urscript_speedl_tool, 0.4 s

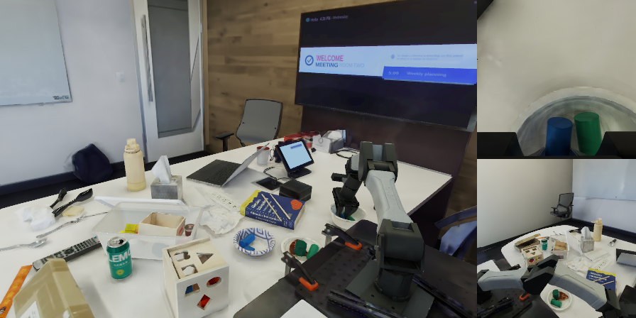R 446 608 994, -13 95 28, 99 13 2, 27. Camera 642, 1 34 94, 100 -3 0

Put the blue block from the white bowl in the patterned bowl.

speedl(in_tool([0.014, -0.039, -0.150, -0.07, -0.02, 0.16]), a=5)
rq_move(255)
